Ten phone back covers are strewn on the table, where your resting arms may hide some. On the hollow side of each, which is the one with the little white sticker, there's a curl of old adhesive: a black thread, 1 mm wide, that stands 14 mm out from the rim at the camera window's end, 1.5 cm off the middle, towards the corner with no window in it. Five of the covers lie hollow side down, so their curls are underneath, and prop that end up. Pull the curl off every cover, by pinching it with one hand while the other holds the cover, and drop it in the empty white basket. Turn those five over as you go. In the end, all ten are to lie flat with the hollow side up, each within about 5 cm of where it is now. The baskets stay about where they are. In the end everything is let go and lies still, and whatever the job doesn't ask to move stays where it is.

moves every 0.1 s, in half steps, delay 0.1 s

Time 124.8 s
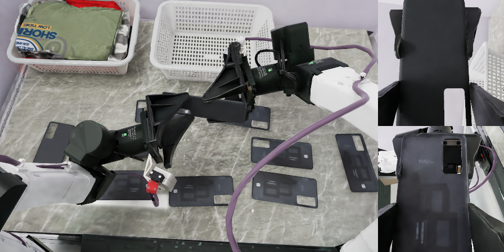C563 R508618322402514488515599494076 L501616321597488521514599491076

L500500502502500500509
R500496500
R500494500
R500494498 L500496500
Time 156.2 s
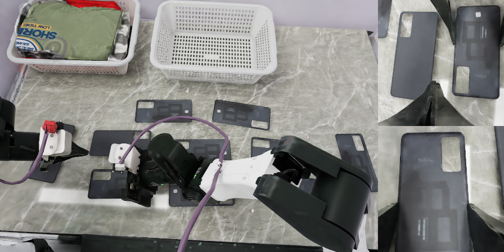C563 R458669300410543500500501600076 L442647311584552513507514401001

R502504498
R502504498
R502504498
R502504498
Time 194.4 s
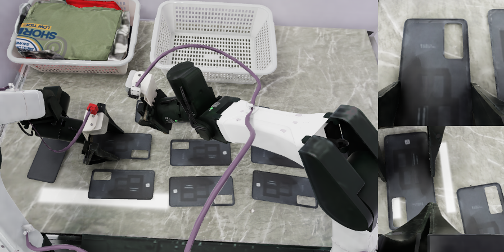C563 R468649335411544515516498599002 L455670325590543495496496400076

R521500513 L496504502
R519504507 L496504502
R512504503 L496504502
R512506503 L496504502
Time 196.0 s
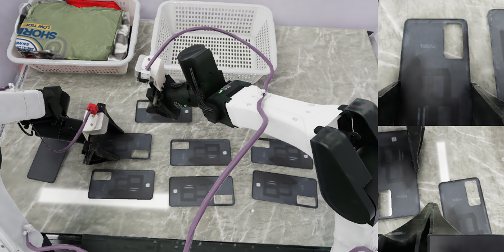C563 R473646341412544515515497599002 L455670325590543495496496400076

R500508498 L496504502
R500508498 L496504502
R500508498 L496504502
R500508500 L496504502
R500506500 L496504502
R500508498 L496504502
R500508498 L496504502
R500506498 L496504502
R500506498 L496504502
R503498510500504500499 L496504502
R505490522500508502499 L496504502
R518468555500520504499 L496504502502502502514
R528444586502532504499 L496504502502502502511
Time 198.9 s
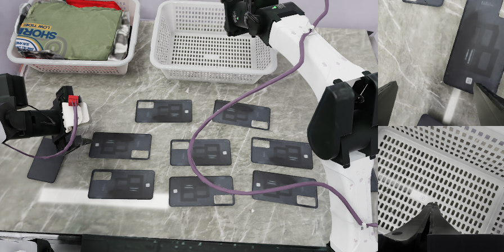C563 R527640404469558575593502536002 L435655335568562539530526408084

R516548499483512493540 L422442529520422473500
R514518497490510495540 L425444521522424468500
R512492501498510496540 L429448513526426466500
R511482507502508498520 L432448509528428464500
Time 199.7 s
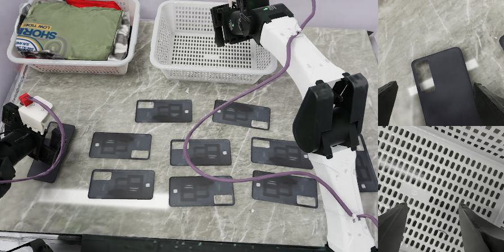C563 R528650404473567569594502534058 L409658330525553581590519460084

R511420487520506505500 L482486501518468467500
R513378479531506508500 L496498506512482471500
R511346483539504511500 L505502510508494475500
R507330491545504515500 L513508509504500478500
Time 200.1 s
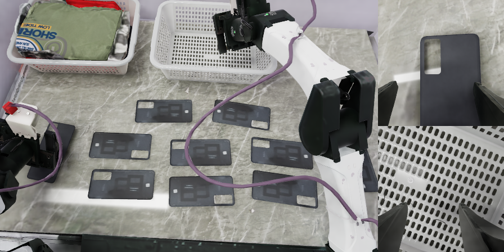C563 R530651399475568569595501533058 L405663327513553584598508480084

R502360502539504513500 L513494511509504481500
R502408502529504510500 L515480515513506485500
R502450504516502505500 L515474515515508489500
R504474502510502503500 L515470515515508489500
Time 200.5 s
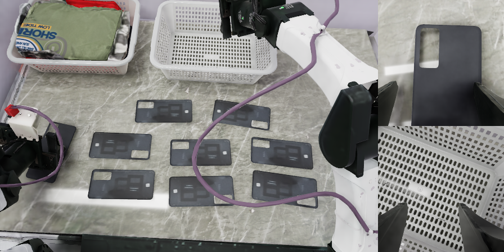C563 R530634399472556578595501532058 L405668326513556582598503483084

R504470500508502501500 L515470513515508489500
R504470500508502503500 L515470513515508489500
R504470500508502503500 L515470513515508489500
R504470500508502501500 L515470513515510491500
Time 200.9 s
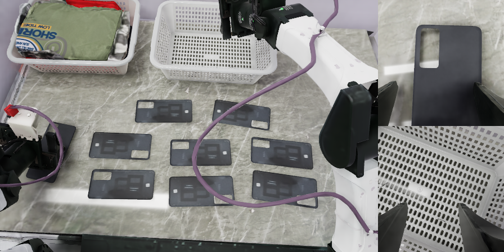C563 R530634399472556578595501532058 L404668326512556582599502483084

R504468502508502501500 L517474513513512491500
R504470502508502501500 L519476511512512493500
R502480502506502502500 L517482509510510495500
R502496500 L514486505508508497500
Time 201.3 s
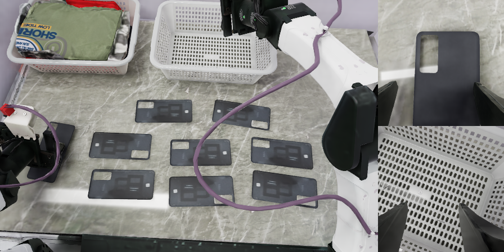C563 R531630399472553581595501532058 L405665327515552584598500482084

R502508500 L508492503504506498500
R502514500 L506500500
R500514500
R500512500 L498504498
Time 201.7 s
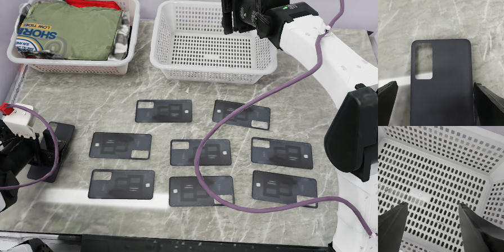C563 R531629399473551581595501531058 L407664328519549585598500479084

R500512500 L498504498
R500512500 L498504498
R500512500 L498504498
R500512500 L498504498
R500512500 L498504498
R500512500 L498504498
R500510500 L498504498
R500510500 L498504498
R500510500 L498504498
R500510500
R500508500
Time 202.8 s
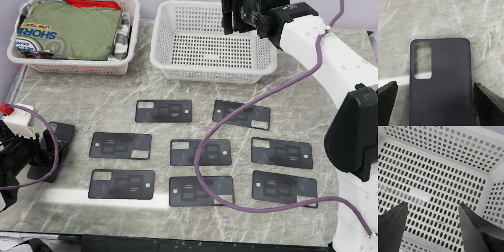C563 R531629399473551581595501531058 L407664328519549585598499479084

R500508500
R500506500
R500504500
hold
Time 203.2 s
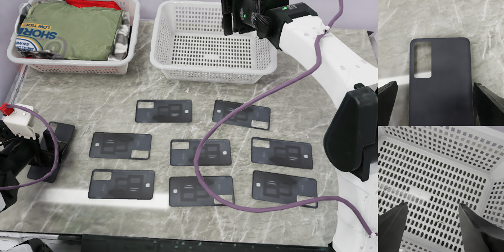C563 R531630399473552581595501531058 L407664328519549585598499479084

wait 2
L498502500
L500504500498500500500
L502512498496500498500
L502518496494500496500
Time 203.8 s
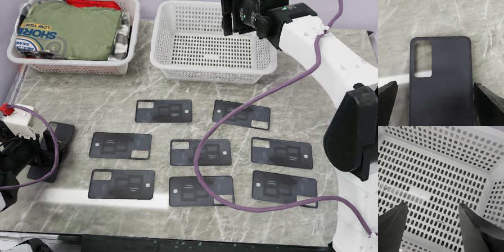C563 R531630399473552581595501531058 L407665328519550585598499479084

L502516498
L502514498496500498500
L502510498496500498500
L504512498496500498500
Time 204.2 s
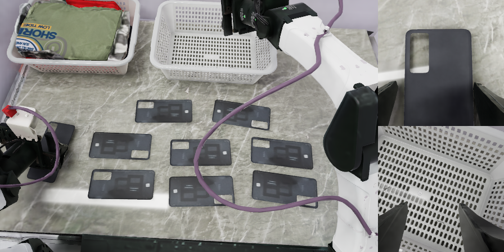C563 R531630399473552581595501531058 L407668327519553583598496480084

L504512498
L504514498496500498500
L504512498496502498500
L504508498
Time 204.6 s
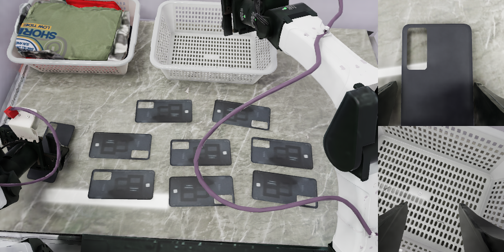C563 R531630399473552581595501531058 L407670326519555581598495480084

L504504500
L504502500
L504502500
L504502500
L504504500
L504504500
L504502500
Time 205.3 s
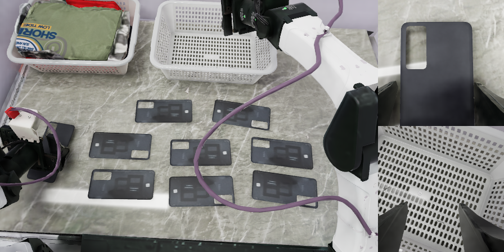C563 R531630399473552581595501531058 L407670326520555581598495480084

L504502498
L504502498
L504504498
L504502498
L502502498
L502502498
L502502498
R492496499500498504500 L502502498
R484492499501496508500 L500502498
R464482494501492520528 L500502496498498498478
R443472492502488530528 L500502498498498498478
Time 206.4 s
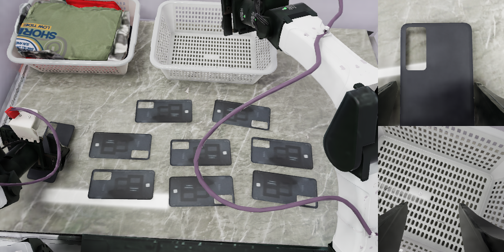C563 R531630399473552581595502531062 L407670326520555581598495480082

R423460487501482542520 L502500498498500498484
R409450482499478550500 L500500498498500498488
R402446477498476554500 L498486502504498502488
R396442469496472556500 L496472506508498503488
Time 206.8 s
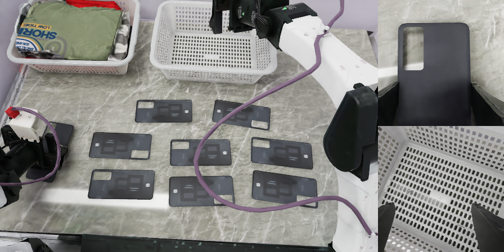C563 R524628398462549579592518534086 L407670326520555581598495479076

R391442461494470557500 L495446514519500509490
R389444453490468557500 L490418523529500514490
R388450445486466555500 L494396536542506523490
R392456439484464553500 L503386542548514529490
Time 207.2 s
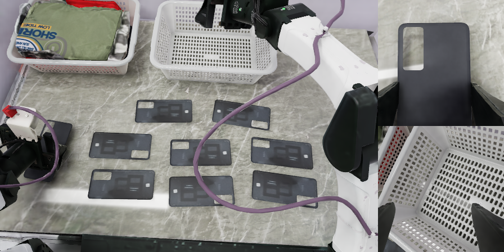C563 R514624395444540572582541540086 L407666326519552583598497479076

R397462433479462552500 L521394549548526535490
R403468430477460548500 L538398556551538543490
R409470426475460546500 L556398560555548548490
R413472424473460544500 L564390564562554552490
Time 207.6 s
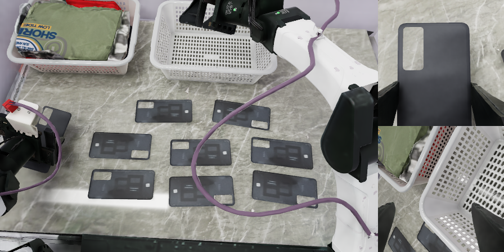C563 R503621389427533561565563544086 L410657330522544587595512470076

R418484419469458540500 L572382563566556554490
R422488417467458538500 L576378561570556555490
R428492415464456536500 L582376555574556555490
R432500414460456533500 L585376548576556553490
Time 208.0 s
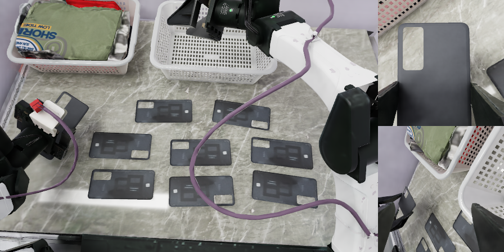C563 R494618380414525546545579542086 L421649336537535586579537452076

R440504412458454529500 L589378540578556551490
R446504411458454527500 L595380534577554549490
R452504407458454525500 L598380523579554547490
R458502407457452523500 L601380515581554545490
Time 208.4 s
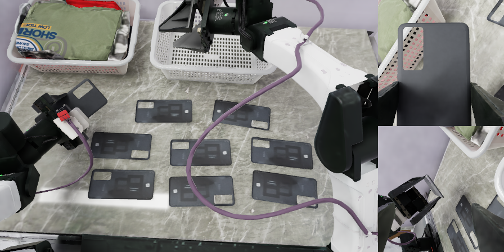C563 R488617371406519527527591531086 L434641340553525581555563445076

R464500406457452521500 L603380507585552542490
R468500406457450519500 L604382499587550538490
R476500405457450517500 L603384489589548534490
R480498405457450515500 L601382481588546532490
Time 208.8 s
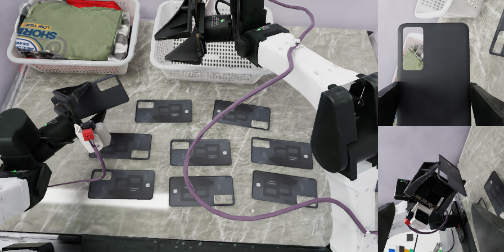C563 R484617361401512508513598517086 L449632340569516571528584454076

R478500407461452511500 L587386478584540526490
R474500412466454506500 L573392477578534521490
R466502418476460504500 L549410483561524512490
R459504423482464503500 L533426488549516507490
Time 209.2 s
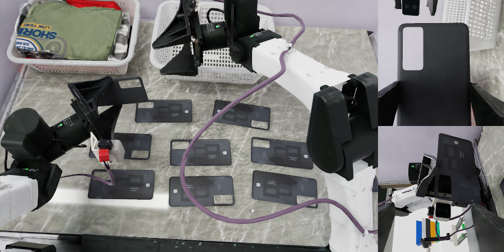C563 R482616352401507489506600502086 L461624337580507560510596475076

R459504433488472501500 L522436493538510501490
R464506442492476501500 L516442495532508500490
R473508456494482500500 L514446497528506498490
R484508467494486500500 L512448497526506498490
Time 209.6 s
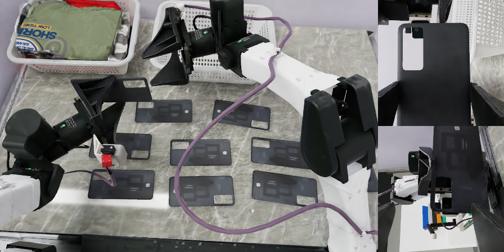C563 R477615344402505479505600499086 L463621336582505557507598482076

R488508475494488500500 L512448497524506498490
R491510479496490500500 L510450497524506498490
R491510479496490500500 L510452497522504499490
R491512479496490500500 L506462496518504497490
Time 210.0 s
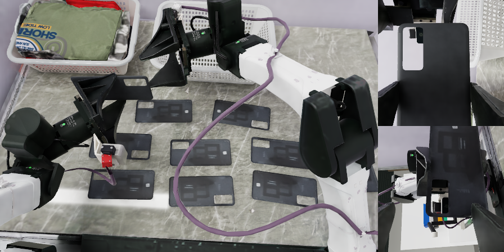C563 R476615344403505478505600498086 L464619336583503556506599486076

R491512479496490500500 L504474496512502497490
R493512480496490500500 L500484498508500497490
R493510484496492498500 L498492500
R497506492
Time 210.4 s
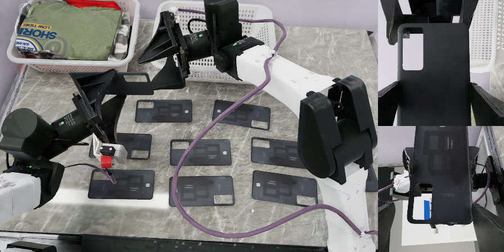C563 R475616341403504474505600497086 L465615335584498555507600493076

L498504502
L498506502
R502496502 L498506502
R502496504 L498506502
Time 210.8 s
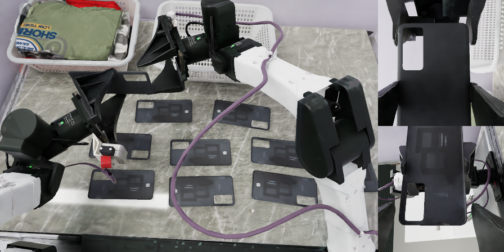C563 R475617340404504473506600495086 L465614335584497555507600494076

R502494504 L498506500
R500494504 L498506500
R500492504 L500504500
R500492504 L500506500
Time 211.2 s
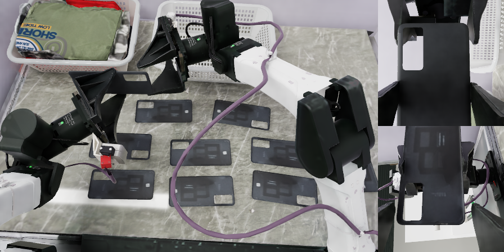C563 R475617340404505473506600495086 L465614335584497555507600494076

R500492504 L500504500
R500496502 L500504500
L500504500
L500504500
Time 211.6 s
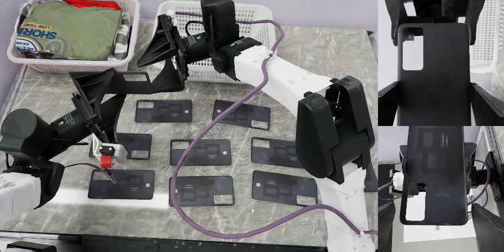C563 R475616340404505473506600496086 L465614335584497555507600494076

L500504500
R500500500 L500504500
R498500498 L500504500
R493500492502498500500 L500504500
R489500489
R487500487
R485498483500496500500
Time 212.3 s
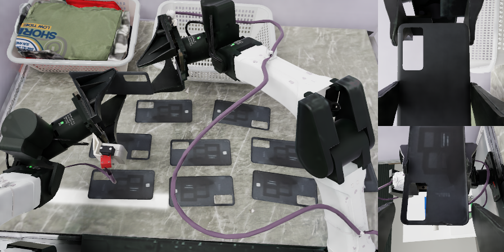C563 R475616340404505473506600497086 L465615335584498555507599493076

R481498479
R481500479
R485498483
R487500487500496500500
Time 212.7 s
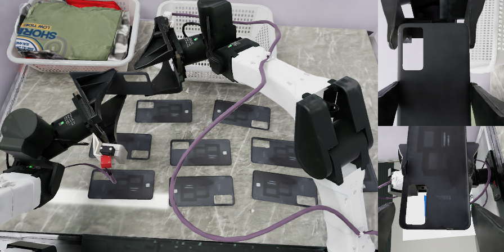C563 R473616339404505471506600497086 L465615335584498555507599493076

R491500491
R491500491
R491500491
R491500491
R493500492
R496500494
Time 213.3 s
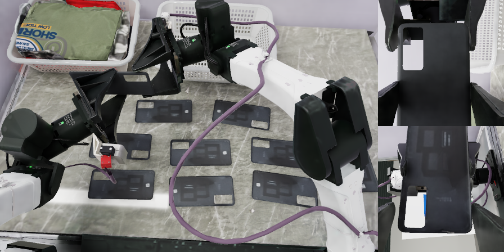C563 R473616338405504470506600497086 L465615335584498555507599493076

hold
hold
hold
R500500502500502500478
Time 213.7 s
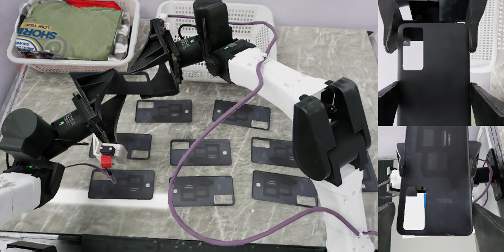C563 R472616337405505470506600497086 L465615335584498555507599493076

R500500502500502500478
R500500500500502500483
R502498500500500500488 L500504500
R502498500500500500488 L500504500
